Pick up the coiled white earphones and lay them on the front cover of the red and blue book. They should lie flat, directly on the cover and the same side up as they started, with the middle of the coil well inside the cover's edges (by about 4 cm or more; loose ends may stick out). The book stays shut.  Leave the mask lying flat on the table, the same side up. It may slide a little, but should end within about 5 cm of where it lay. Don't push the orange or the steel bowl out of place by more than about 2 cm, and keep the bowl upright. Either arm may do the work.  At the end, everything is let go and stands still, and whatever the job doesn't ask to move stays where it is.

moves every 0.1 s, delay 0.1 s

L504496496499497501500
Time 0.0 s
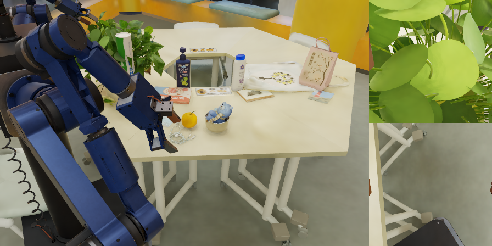C536 R497610387550583526492535407075 L388609623568563538570462440075

L508491492498495502500
L511491486497492507500
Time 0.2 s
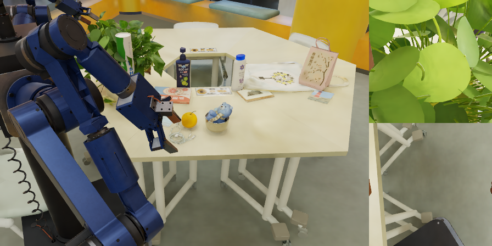C536 R497610387550583526492535407075 L390607621565564540573461444075

L516486481496489508500
L519485476496489511500
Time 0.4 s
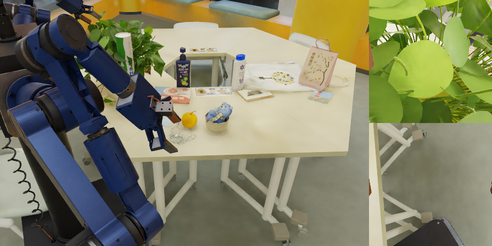C536 R497610387550583526492535407075 L393605617558569543580461453075

L523482473495488510500
L529481466494485512500
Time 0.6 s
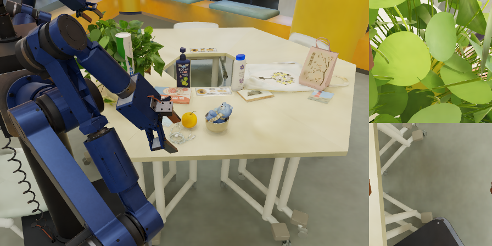C536 R497610387550583526492535407075 L397601612549575545586465464075

L533481461493482513500
L538483455492479515500
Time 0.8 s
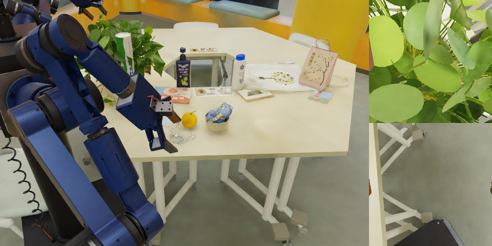C536 R497610387550583526492535407075 L404596605536581546593470480075

L541484450490476516500
L541488448489476515500
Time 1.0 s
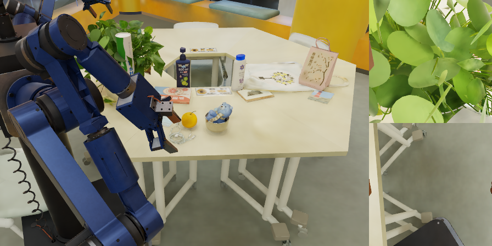C536 R497610387550583526492535407075 L412593596518588545598480500075

L541490448489477514500
L533494458491482512500
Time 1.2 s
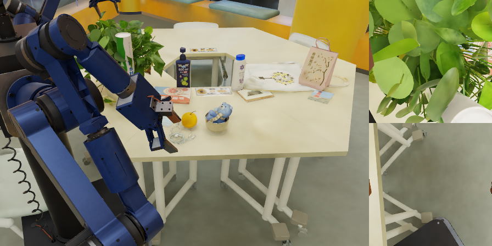C536 R497610387550583526492535407075 L420590586501592539598491519075

L526497467493486509500
L514499481497493504500
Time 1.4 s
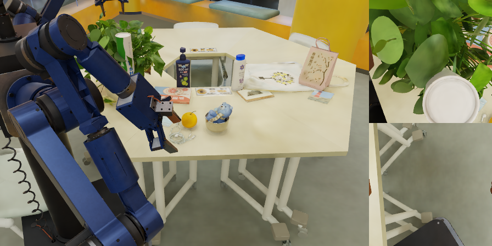C536 R497610387550583526492535407075 L425589579491594534595499530075

L505500492
L501500497
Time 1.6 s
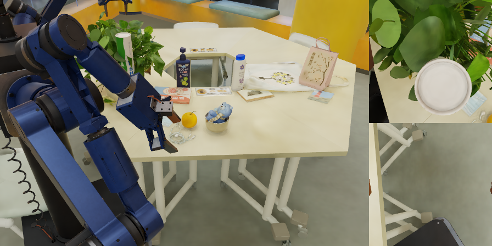C536 R497610387550583526492535407075 L426589578489594533595500531075

L501500498
L502500498
L502500497
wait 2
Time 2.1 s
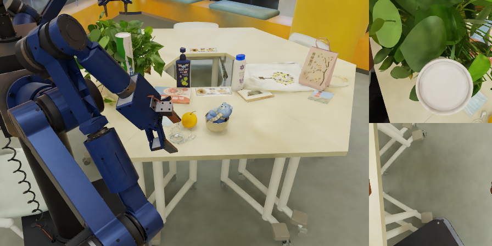C536 R497610387550583526492535407075 L426589578489594533595500531075

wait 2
L508505486499494498500
L516510473497488496500
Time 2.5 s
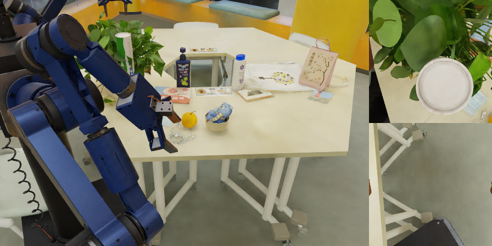C536 R497610387550583526492535407075 L428590575490594532594498535075

L523516459496483495500
L528519450496479495500
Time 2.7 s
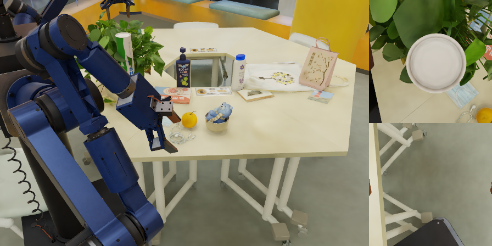C536 R497610387550583526492535407075 L432593567490595528588496547075

L530520447496478495500
L531520446496478494500
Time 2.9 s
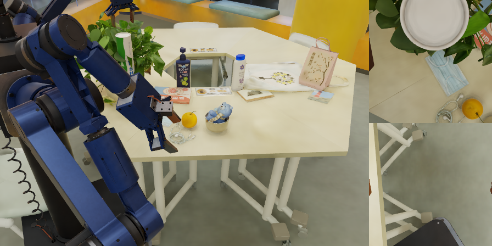C536 R497610387550583526492535407075 L439597556489597523578494562075

L531520446496479494500
L530521446496478494500
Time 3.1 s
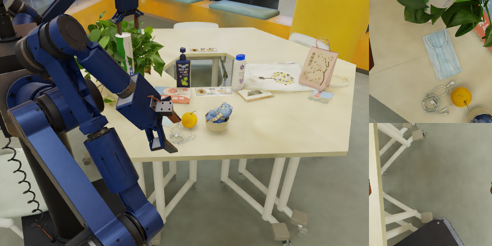C536 R497610387550583526492535407075 L446601545491598518566492574075

L530521446496478494500
L530521446496479494500
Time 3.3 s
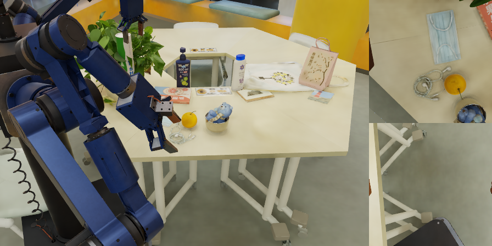C536 R497610387550583526492535407075 L453605533493599514552492585075

L530521446496478494500
L530521446496477494500
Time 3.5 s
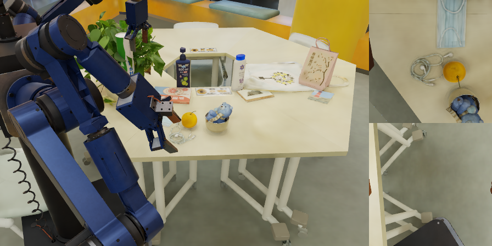C536 R497610387550583526492535407075 L460609522496599510536492593075

L530525447496476493500
L530528449495475492500
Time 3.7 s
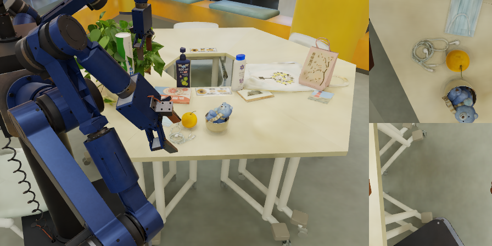C536 R497610387550583526492535407075 L466614511500600506517494598075

L529534454495474492500
L528540458496473492500
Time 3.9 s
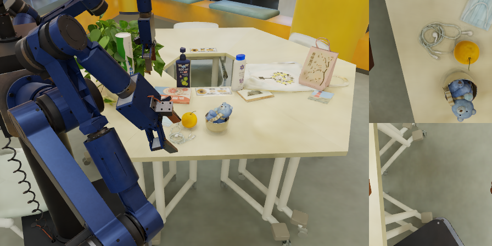C536 R497610387550583526492535407075 L473621501506600502497498600075

L524549469499477494500
L521556478502483496500
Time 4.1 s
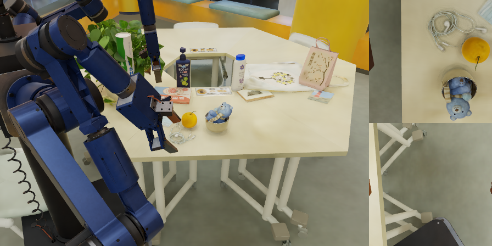C536 R497610387550583526492535407075 L479630494511599503478500598075

L516562490502484496500
L510565500502484495500
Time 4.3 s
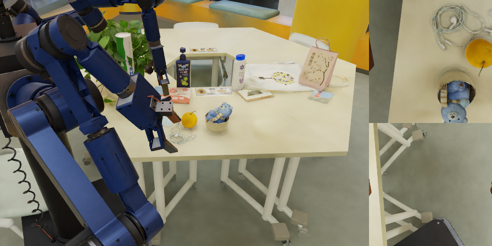C536 R497610387550583526492535407075 L484643491514599506465499594075

L508564508502485496500
L507564510502485496500
